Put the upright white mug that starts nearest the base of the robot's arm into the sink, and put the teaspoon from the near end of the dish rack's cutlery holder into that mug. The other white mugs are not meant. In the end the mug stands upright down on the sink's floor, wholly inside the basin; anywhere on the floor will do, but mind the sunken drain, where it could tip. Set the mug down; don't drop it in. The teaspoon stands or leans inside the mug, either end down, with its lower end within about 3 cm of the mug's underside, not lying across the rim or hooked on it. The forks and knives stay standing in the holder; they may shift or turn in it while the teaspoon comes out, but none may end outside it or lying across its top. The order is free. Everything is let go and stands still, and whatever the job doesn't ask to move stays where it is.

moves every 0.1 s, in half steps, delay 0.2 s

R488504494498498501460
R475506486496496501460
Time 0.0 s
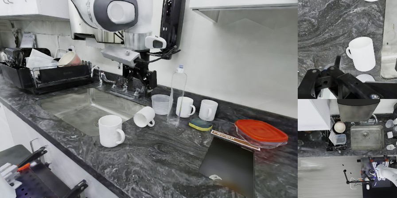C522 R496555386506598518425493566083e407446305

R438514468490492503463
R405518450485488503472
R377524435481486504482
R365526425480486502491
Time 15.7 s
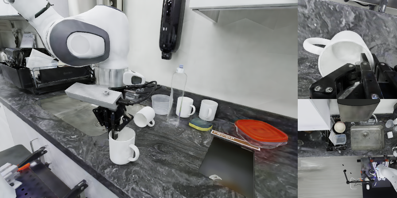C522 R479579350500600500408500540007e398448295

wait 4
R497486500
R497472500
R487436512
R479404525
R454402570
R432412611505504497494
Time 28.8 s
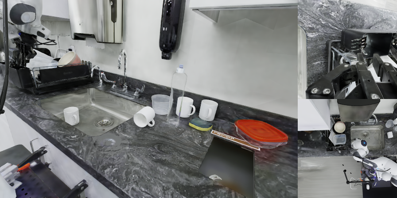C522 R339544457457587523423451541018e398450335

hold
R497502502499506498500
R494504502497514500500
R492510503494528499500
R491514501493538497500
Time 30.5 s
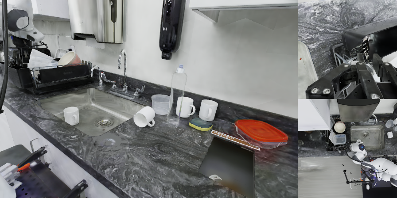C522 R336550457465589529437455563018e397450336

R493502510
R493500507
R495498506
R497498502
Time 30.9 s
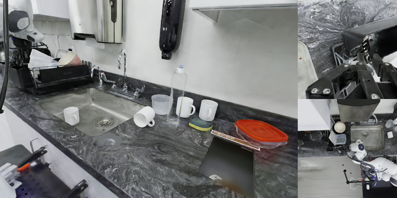C522 R336551458465589529437455563018e397451337

hold
hold
hold
R503500498
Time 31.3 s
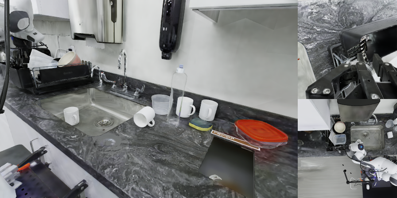C522 R335550459465589529437454563018e397451338

R504500499
R504500499
R503500498
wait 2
R502500496500500500482
R502500496500500500482
R503500498500500500484
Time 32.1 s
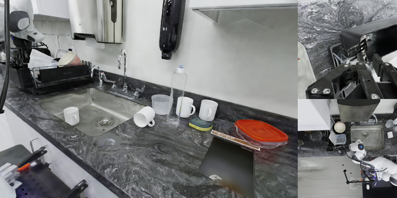C522 R335550459465589529437454563016e397451338

R502500496500500500494
R500500497500500500495
R500500497500500500495
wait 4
R504492495
R505484494
R509462489
R513442483
R520410476
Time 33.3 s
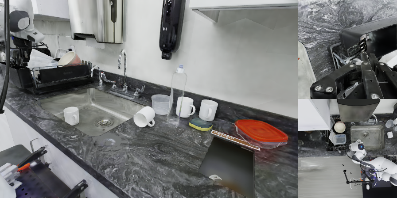C522 R336550459465589529437454563005e397451337

R523386471
R520356473492500496495
R515338477487500489495
R523338488480500482495
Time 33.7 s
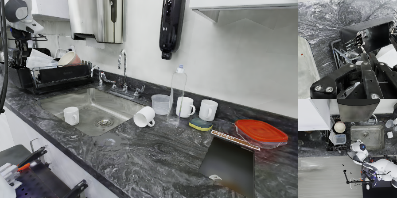C522 R338539456466589529436455563005e397449331

R538350498475502476495
R554396510475502479495
R566436519477502482495
R555474525482502488495
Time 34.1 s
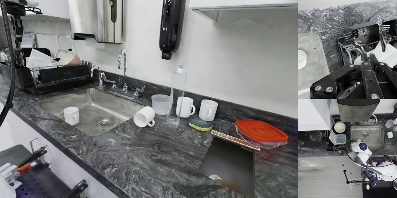C522 R342516451475595521432468566005e397447324

R539494526484502492495
R519500523489500495495
R507498520493500497495
R500496517
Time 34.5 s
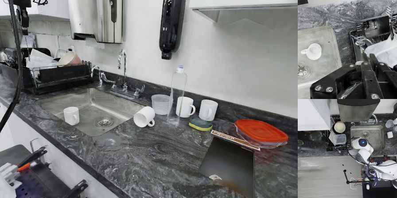C522 R350511452482598513431478569005e398448328

R500494514
R499494513
R499494513
R497496512
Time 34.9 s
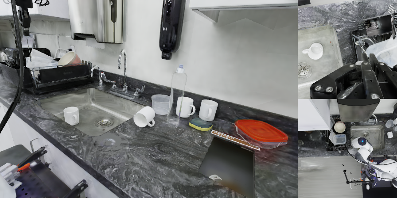C522 R351511453483598511431480569005e398448330

R497498510
R496500505
hold
hold
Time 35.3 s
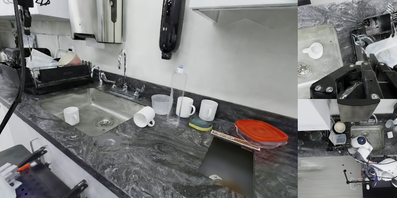C522 R351510454483598511431480569005e399449332

hold
hold
hold
hold
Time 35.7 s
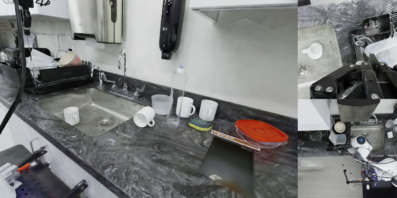C522 R351510455483598510431480569005e399449333

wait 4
R516500496
R530500493
R568502485501500502495
R600506475
R636526464503496505495
R657542454505496506495
R654576451505496506495
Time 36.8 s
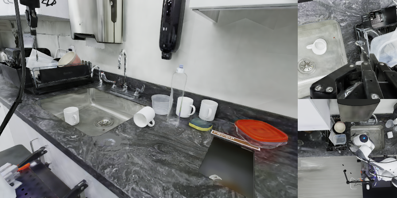C522 R361510455484598511432481570005e400448330

R644602453507498507495
R616634459509498509495
R595656464510498507495
R573670468509498506495
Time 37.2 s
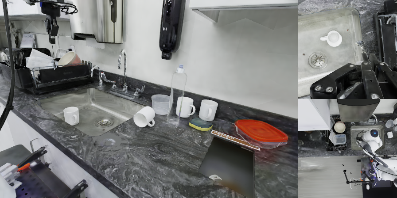C522 R385520450483598510432481570005e401447323

R559676472509498506495
R544672479509498506495
R538670488509498506495
R525660497508498504495
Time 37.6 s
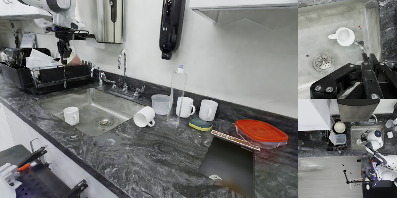C522 R397545446481597512432478570005e403447323

R515652504505498504495
R505632511505498504495
R498616514505500504495
R493598515505500504495
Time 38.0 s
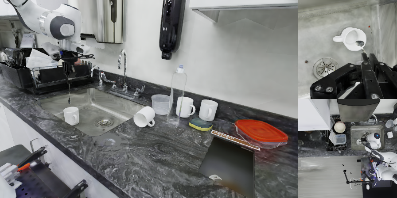C522 R401568444480597513432477569005e405448331

R491586511505500504495
R491580509507498503495
R495580506507498503495
R495568503507500503495
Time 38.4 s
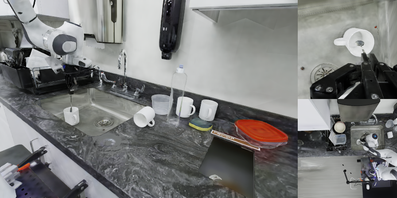C522 R401582445480597512432477569005e408452341

R497558502
R497544502
R497534502
R497522502506498501525
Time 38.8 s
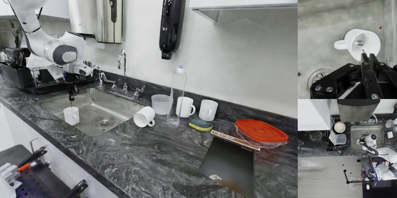C522 R400592446479597513432476569005e409454347

R498514501506498501525
R498510501506500501524
R498508501504500502514
R498508501504500502506
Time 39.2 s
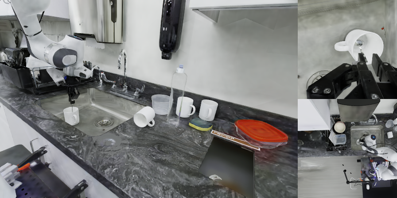C522 R400594445479597513432476569019e410455349

R498508501
R498506501
R500506500
R502504499
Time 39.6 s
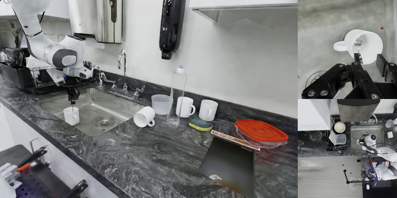C522 R400595446479597514432475569029e410456350

hold
R503498498
hold
R505484497
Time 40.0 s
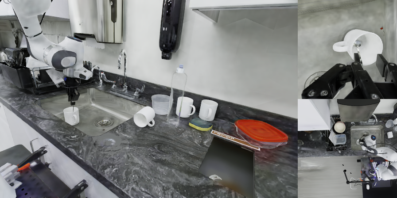C522 R400596446479597515432474568029e410456350

R505472494
R512436489500500500540
R519404482500500500540
R520388476500498500540
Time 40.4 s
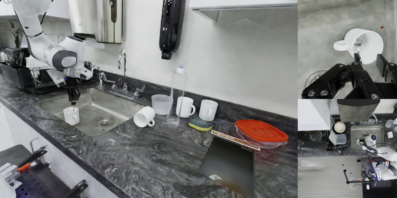C522 R401595446479596515432474569031e410455349

R521384470497498500540
R517408468497498500533
R514434468496500498525
R511462470496500498516
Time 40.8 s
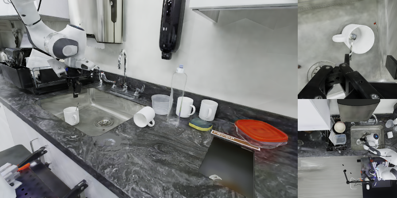C522 R403581446478596517432472568063e408452341

R509480474494500499507
R506490478494500499500
R507492483
R506490484
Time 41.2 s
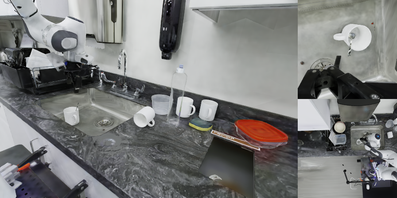C522 R404576445478596517432472568083e407450335

R507490485
R506490488
R503492490
R501496494
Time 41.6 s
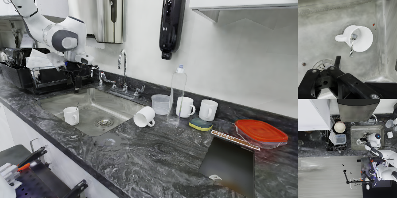C522 R404576443477596516432473568083e407449335

R498498497
hold
hold
hold
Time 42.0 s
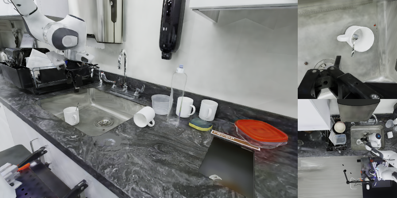C522 R405574442478596515431474568083e407449334

hold
hold
hold
hold
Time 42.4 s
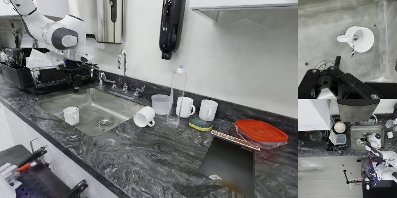C522 R404575442478596515432474568083e406449334

hold
hold
hold
hold
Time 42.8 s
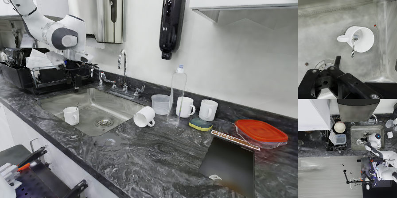C522 R405575442478596515432474568083e407449334

hold
hold
hold
hold
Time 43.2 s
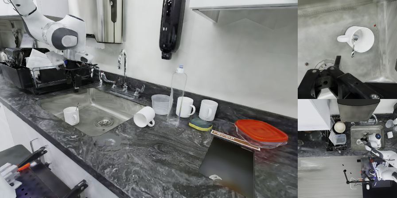C522 R405575442478596515432474568083e407449334

hold
hold
hold
hold
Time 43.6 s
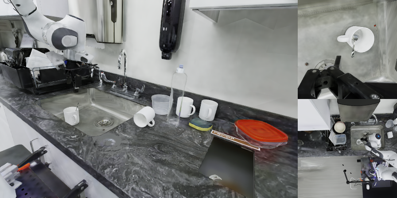C522 R405575442478596515432474568083e407449334

done
